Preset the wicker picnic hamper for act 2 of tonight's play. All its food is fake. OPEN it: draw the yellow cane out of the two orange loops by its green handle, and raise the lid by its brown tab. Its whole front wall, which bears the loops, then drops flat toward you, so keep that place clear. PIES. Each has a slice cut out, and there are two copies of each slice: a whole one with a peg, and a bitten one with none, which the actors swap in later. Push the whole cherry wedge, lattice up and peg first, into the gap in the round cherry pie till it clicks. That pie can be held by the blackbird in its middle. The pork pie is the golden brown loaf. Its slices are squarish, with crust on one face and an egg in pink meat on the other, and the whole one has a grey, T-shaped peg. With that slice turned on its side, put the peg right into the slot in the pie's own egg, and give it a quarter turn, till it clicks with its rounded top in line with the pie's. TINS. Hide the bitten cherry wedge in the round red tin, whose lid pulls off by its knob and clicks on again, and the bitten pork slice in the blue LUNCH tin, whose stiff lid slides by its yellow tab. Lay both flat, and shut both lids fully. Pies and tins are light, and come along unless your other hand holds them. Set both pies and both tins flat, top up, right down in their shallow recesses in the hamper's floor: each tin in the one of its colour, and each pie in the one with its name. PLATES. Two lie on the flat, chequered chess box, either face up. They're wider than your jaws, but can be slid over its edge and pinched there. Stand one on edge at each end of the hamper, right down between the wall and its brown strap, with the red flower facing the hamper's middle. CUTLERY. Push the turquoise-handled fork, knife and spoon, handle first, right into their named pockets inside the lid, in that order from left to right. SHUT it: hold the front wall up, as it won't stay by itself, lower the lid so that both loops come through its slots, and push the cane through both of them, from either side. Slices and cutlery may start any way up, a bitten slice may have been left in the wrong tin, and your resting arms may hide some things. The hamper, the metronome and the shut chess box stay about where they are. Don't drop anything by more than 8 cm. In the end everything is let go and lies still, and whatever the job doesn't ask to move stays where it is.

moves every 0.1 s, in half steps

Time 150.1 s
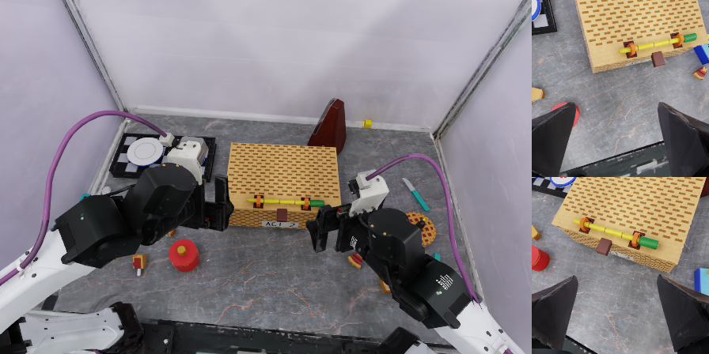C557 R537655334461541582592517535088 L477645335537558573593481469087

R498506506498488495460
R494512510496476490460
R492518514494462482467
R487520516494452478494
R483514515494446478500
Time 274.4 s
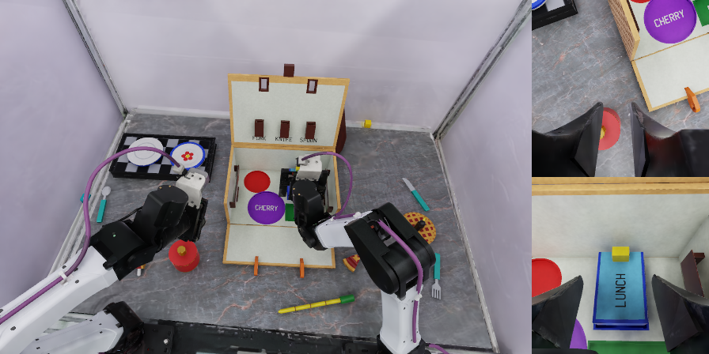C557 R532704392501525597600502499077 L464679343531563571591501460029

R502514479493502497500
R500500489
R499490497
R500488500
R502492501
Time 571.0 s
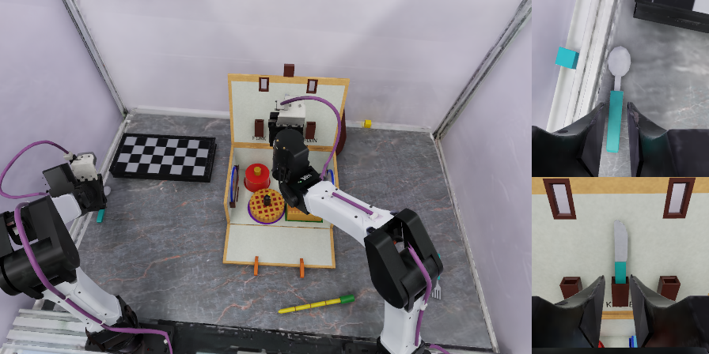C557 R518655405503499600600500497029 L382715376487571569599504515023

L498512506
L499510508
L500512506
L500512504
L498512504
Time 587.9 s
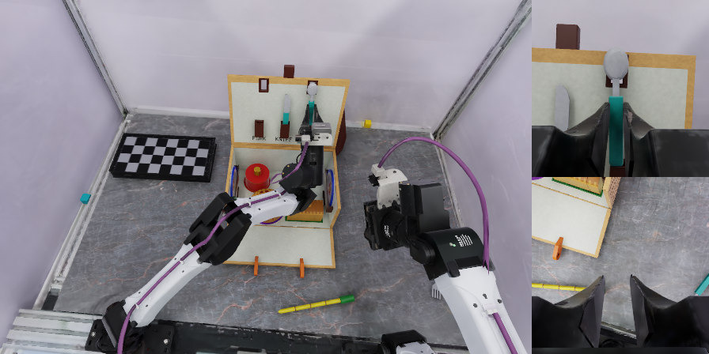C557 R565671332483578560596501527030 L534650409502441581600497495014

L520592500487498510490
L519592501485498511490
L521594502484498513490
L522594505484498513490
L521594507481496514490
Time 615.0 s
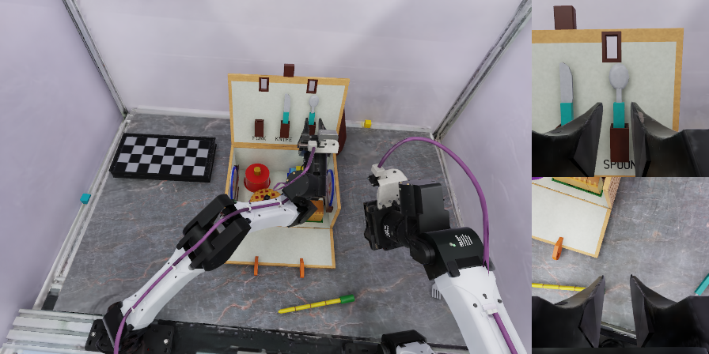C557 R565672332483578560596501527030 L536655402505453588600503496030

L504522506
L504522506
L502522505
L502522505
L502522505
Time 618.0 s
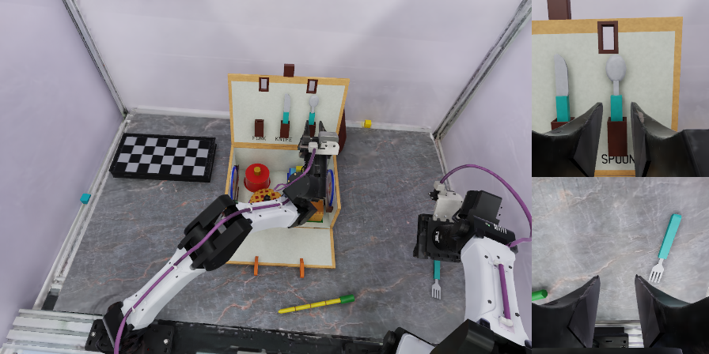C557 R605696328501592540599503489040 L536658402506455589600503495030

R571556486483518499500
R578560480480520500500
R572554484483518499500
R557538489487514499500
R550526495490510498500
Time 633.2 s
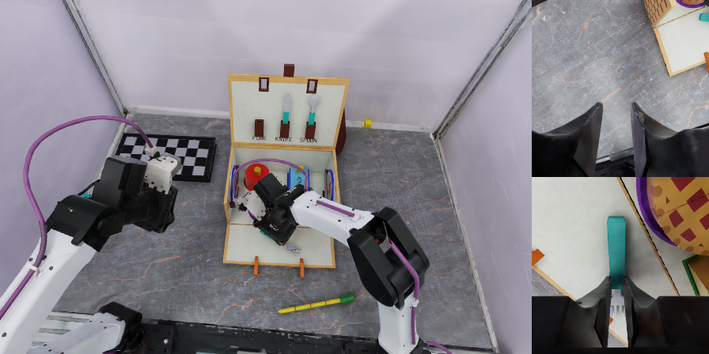C557 R515720346479597512554501584015 L448670340527578556590500457030

hold
hold
R500502500500500500516
R500502500500500500516
R501502498500500500515
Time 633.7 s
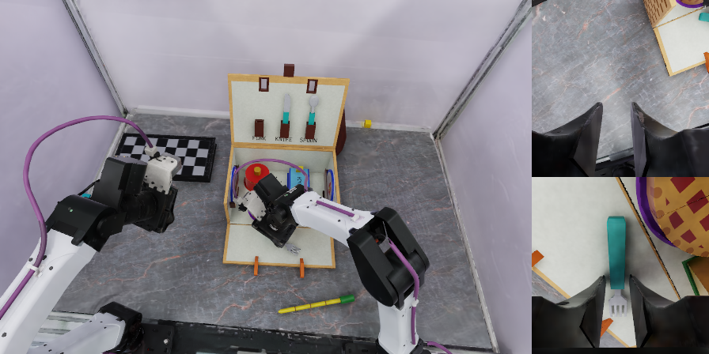C557 R514720346479597512554501584028 L448670340527578556590500457030

R503500497
R500478500
R497458501
R497438501
R494418504
R492424508
R493438506
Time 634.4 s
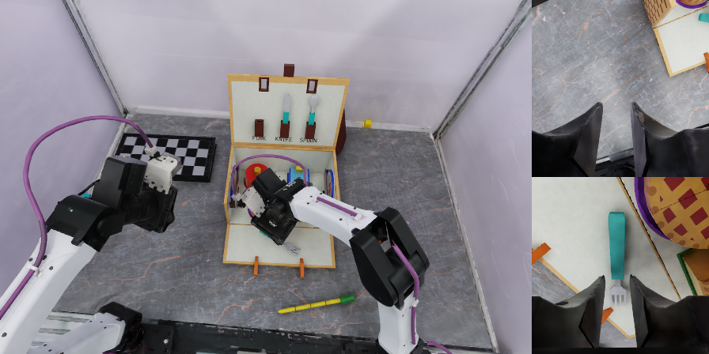C557 R514716347480597511554502584029 L448669340527578557590500457030

R497452501
R497456501
R494454504505500504500
R492454508507500505500
R492458510507500505500
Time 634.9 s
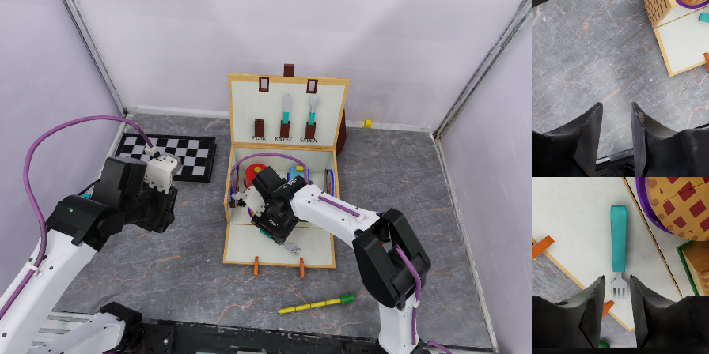C557 R515714346481598510554502584029 L448669340527578557590500457030

R492470508505500504500
R497488501
hold
R502508496
R501508498
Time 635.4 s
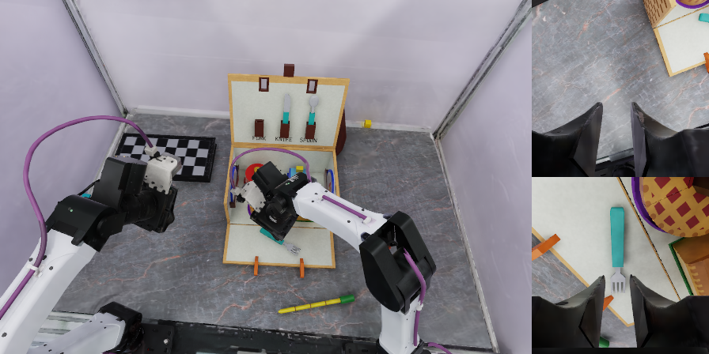C557 R514709347479597512554501584029 L448669340527578557590500457030

R500508500
R500508500
R500506500
R500506500
R500506500
R500506500
R500506500
R525490497504512502500 L515506500498508506511
R550472495508522506500 L529514499495518511511
R557468493508526506500 L531516498496520514508
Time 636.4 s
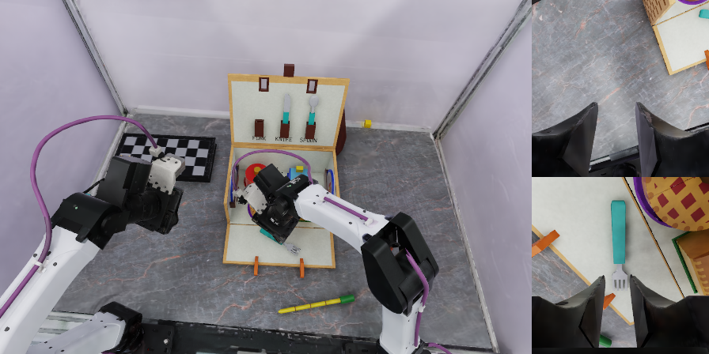C557 R516709345479597512556501583029 L450671340527580554589501454040

R571448495514532508500 L539514499498526514500
R575438503520538510500 L540510503502530516500
R582446495518540510500 L543512505502532516500
R586448490516540509500 L547514507502536516500
R584450491516540509500 L547510507503536514500
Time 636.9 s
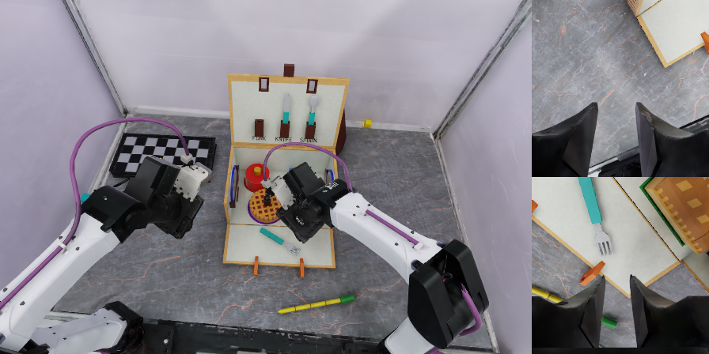C557 R530699343478594525571498570029 L457677340529585545579506439040

R584454490514538508500 L547508507503536514500
R586454486515540506500 L549506507503536514500
R588454482515540506500 L551504508504538512500
R587460478513538505500 L552498511506536511500
R590460477510538506500 L554496511506536511500
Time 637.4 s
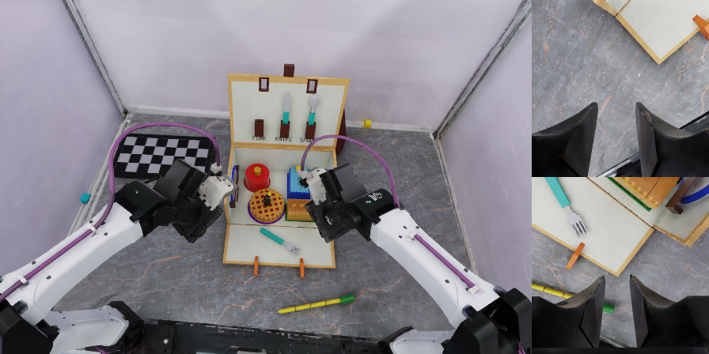C557 R544688341480590540585496553029 L465683340529589535565509424040

R591462479510538506500 L556496510504538510500
R586466480508536506500 L554496510504538510500
R585466477508536506500 L555498508504538510500
R586464475508536506500 L556498506502538510500
R583468476508536506500 L556498506502538510500
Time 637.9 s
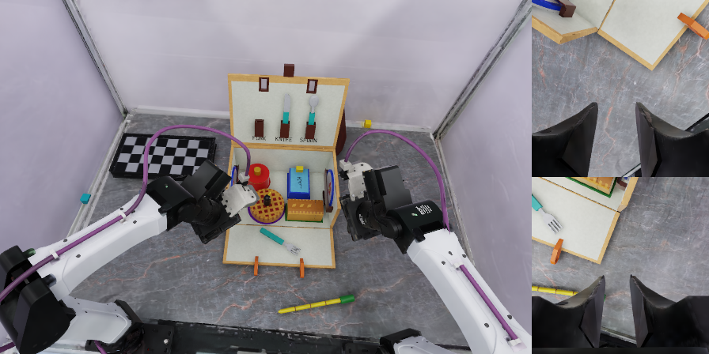C557 R560678339485585551594496533029 L474687341527592528547512413040

R584466474510536506500 L554500505502538512500
R582466475510534508500 L556502501500540511500
R579466476510534508500 L554502501500540511500
R576464478510534508500 L556506500497542512500
R573458480511532509500 L560508497496544514500
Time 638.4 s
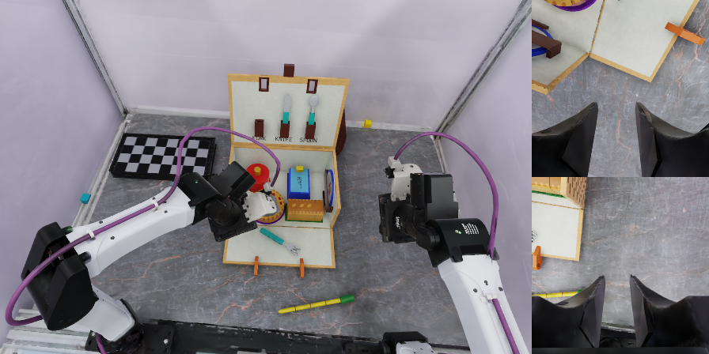C557 R576671335496581559599497510029 L483691342525595521528514405040

R556460486511524509500 L551504493495538511500
R531466493510514508500 L553508487494542515500
R507480499508502506500 L554510485491546516500
R497488501505498504500 L564514487490552520500
R499490502506498502500 L565522484489556521500
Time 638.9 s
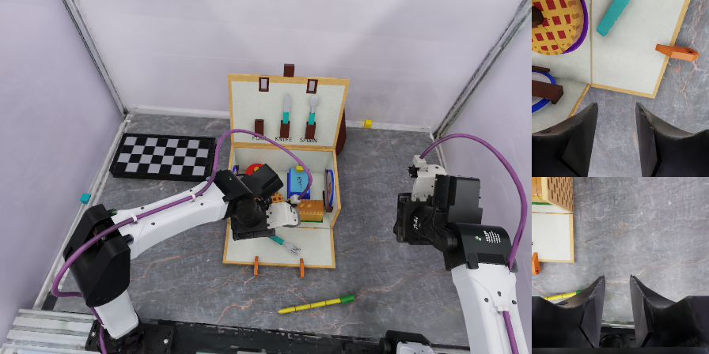C557 R582668333499579561600500501029 L494696344520597513504513401040

R501490503 L560522481488556523500
R501490503506500500500 L559520479487558525500
R501490503 L558518481487556525500
R502492505 L556518480486556524500
R502494505 L554520479486556524500
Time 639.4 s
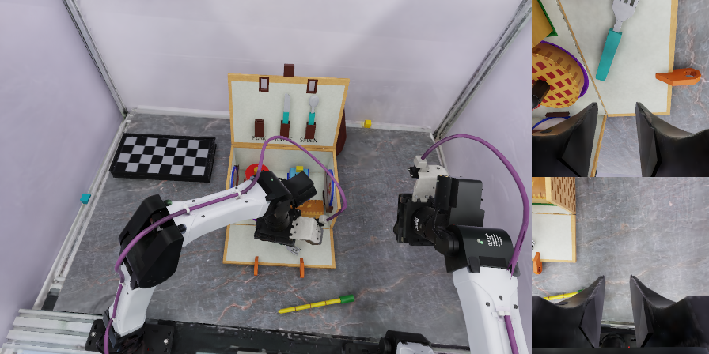C557 R581667333498578562600501502029 L506703345511599505476508403040

R504496506 L550518478487552525500
R502496505 L533508477490540520500
R501496507 L525504476490534518500
R500496506 L515500478491530516500
R500498504 L520498484492528514500
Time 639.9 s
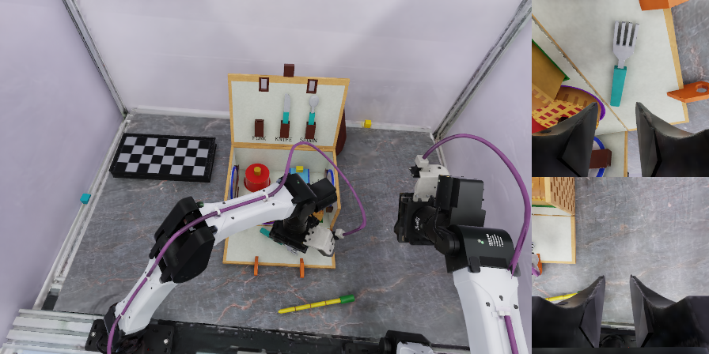C557 R582667333499578563600501501029 L517708345504600501454503411040

R500498504 L512500481493522512500
L501504477493518512500
L494504478494514510500
L495504481494512508500
L497504481494512508500
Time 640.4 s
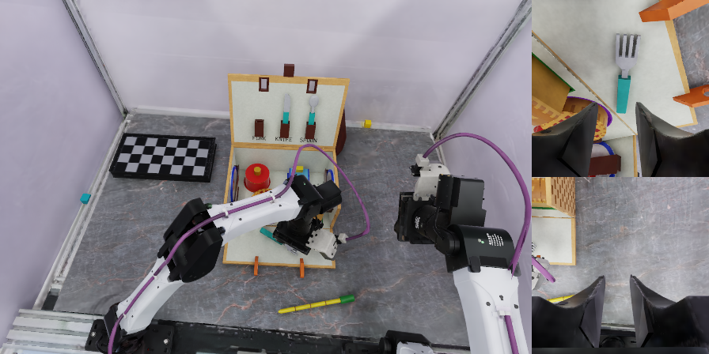C557 R582666334499577564600501501029 L519710346502600499449501414040

L494510482494510508500
L494512484494508508500
L493510486495508507500
L492508484495506507500
L492506484495506507500
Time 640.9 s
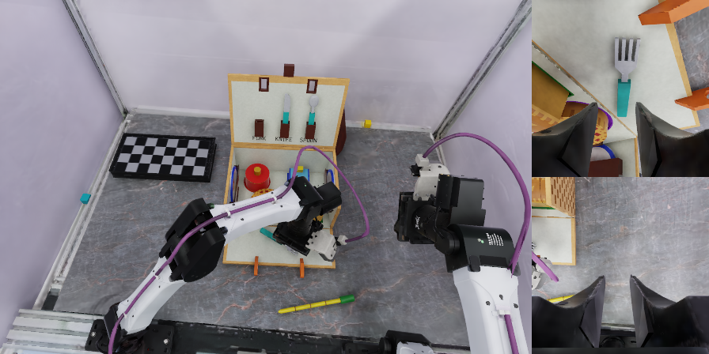C557 R582667334499577563600501501029 L519711346501600499448500415040

L490504483495506507500
L490502483494506508500
L488502482494506508500
L488502482494506508500
L492502484495506507500
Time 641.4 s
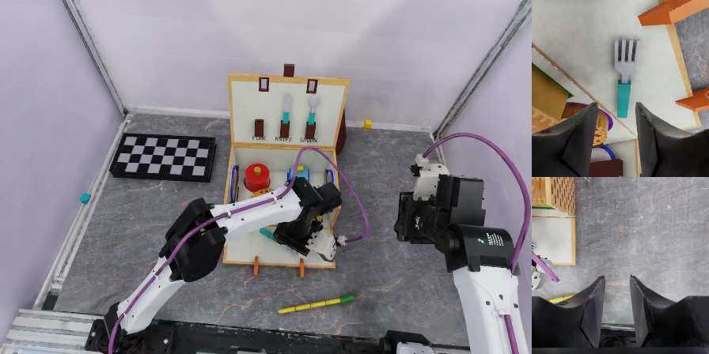C557 R582667334499577563600501501029 L519712346501600499447500415040

L491500485495504507500
L493502486496504505500
L495500491
L500498496
hold
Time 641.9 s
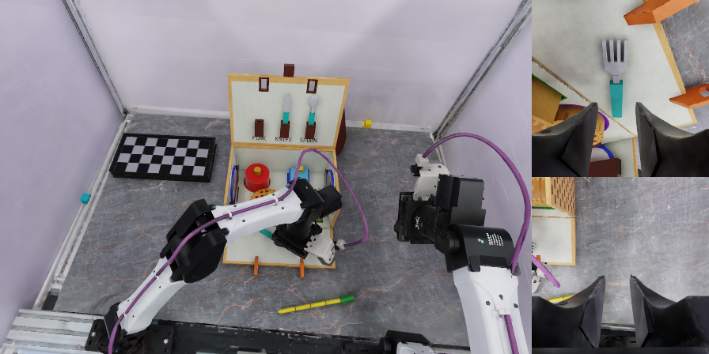C557 R582667334499577563600501501029 L517712344498600497445497416040

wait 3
L504504500
L504510500
L502518501503500499500
L502524501
L499528502
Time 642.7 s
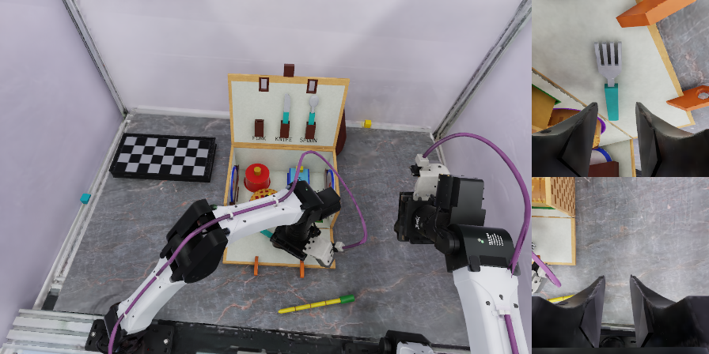C557 R582667334499577563600501501029 L516714343496600496445495416040

L501524507
L502522510
L502518512
L504516512504498495500
L503516514504498495500
